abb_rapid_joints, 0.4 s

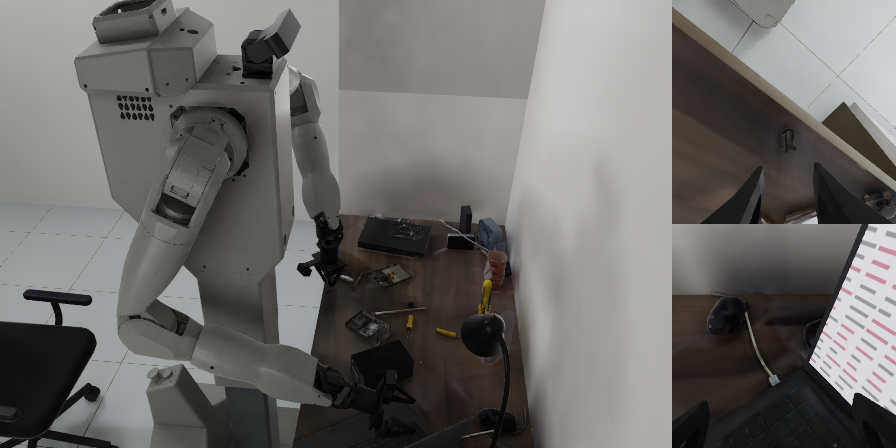R joints 26 -3 -1 97 -4 -1 0, 452 -246 115, 94 -1 -35, -1 -100 0, 89. L joints 23 69 -90 -110 -47 11 45, 199 313 43, -1 1 -100, -63 78 1, 30. Torso joints -114. Base. Camera 375 -1240 1334, -8 82 -56, 100 10 0
T_ROB_R: MoveAbsJ [26.5,-3.3,-0.7,96.9,-3.7,-0.9,-0.1], vmax, fine, tool0;
T_ROB_R: g_MoveTo 89.0;
T_ROB_L: MoveAbsJ [22.6,68.9,-89.8,-109.9,-47.4,11.0,45.5], vmax, fine, tool0;
T_ROB_L: g_MoveTo 30.0;
Set_torso [-114.4];
Set_base [0.0,0.0,0.0];

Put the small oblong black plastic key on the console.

T_ROB_L: MoveAbsJ [22.4,68.6,-90.0,-109.4,-47.5,11.1,45.1], vmax, fine, tool0;
T_ROB_L: g_MoveTo 29.4;
